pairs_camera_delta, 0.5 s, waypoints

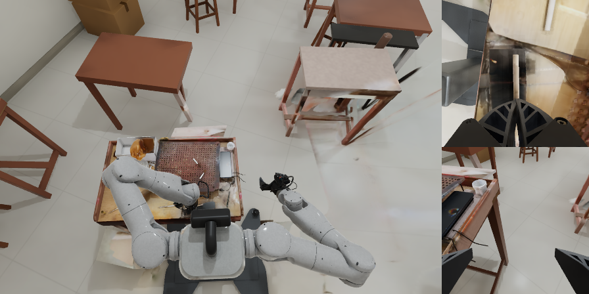R 263 167 1261, -25 -40 88, 96 -24 17, 89. L -155 332 1282, -1 47 88, -24 -86 45, 4. Camera 1334, 1 -47 -88

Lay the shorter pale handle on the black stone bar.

L: position x=+1 y=+5 z=+10 rotation rx=-0.1 ry=+0.2 rz=+0.3 grip=-4
